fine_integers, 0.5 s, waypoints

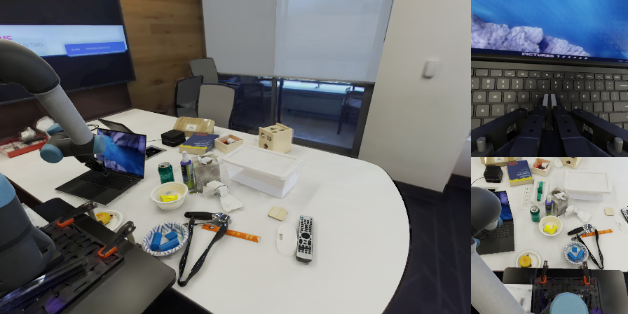R 478 485 47, 37 -15 -92, 13 -97 21, 1. Camera -52 -639 641, 75 48 -45, 52 -85 -4
47832,48504,4681,28942,2540,5354,140

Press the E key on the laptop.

49020,48213,4350,28957,2502,5279,0
